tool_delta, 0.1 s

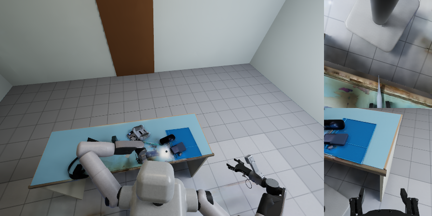R 542 986 333, -39 59 71, 88 3 47, 70. L -125 1135 383, 0 100 0, -86 0 -51, 24. Camera 1147, 2 76 65, 100 -3 0

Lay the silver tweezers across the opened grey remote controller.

L500500504500500500488
